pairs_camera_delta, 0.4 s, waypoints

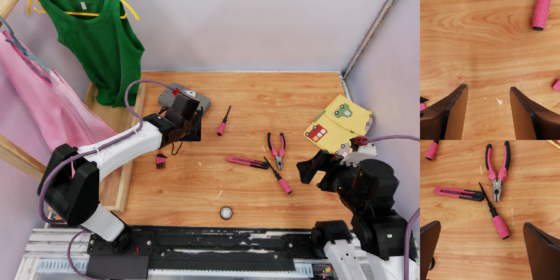R 291 74 697, -14 -53 83, 95 17 27, 88. L -65 -23 867, 17 -16 97, 98 5 -17, 45. Camera 854, -2 -51 -86

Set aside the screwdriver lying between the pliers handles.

L: position x=+102 y=-58 z=+87 rotation rx=-8.1 ry=-2.9 rz=+11.6 grip=-1
